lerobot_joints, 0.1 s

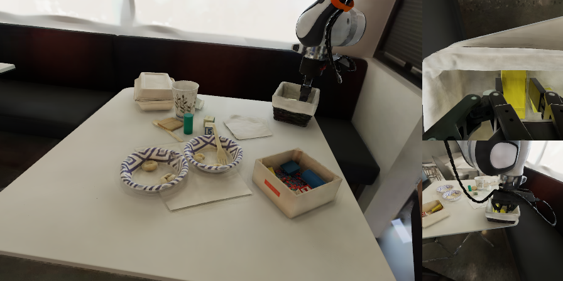R joints -47 44 1 -97 -1 141 -57, 473 -480 45, 0 0 -100, -20 98 0, 36. Camera 312 409 397, 43 -73 -53, -84 -54 6
{"j1.pos": -46.7, "j2.pos": 43.9, "j3.pos": 1.5, "j4.pos": -96.9, "j5.pos": -1.4, "j6.pos": 141.5, "j7.pos": -56.5, "grip.pos": 41}

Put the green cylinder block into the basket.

{"j1.pos": -46.3, "j2.pos": 39.1, "j3.pos": 1.3, "j4.pos": -98.3, "j5.pos": -1.5, "j6.pos": 136.7, "j7.pos": -55.7, "grip.pos": 68}
